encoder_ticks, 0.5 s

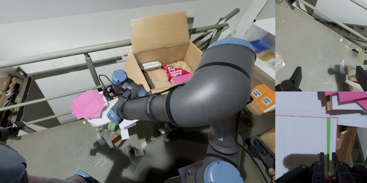R joints -49 -117 -110 -28 82 -62, 589 -23 108, 29 6 -96, 94 18 30, 15. L joints -41 -92 -135 -18 79 11, 458 542 191, 42 18 -89, 55 -83 9, 88. Camera 69 0 842, 58 -18 -80, -29 -96 0
1486,714,800,1730,2979,1338,15,1580,1000,514,1844,2942,2171,88

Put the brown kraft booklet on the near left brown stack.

1578,802,580,2046,2828,1372,40,1580,1000,514,1844,2942,2171,88
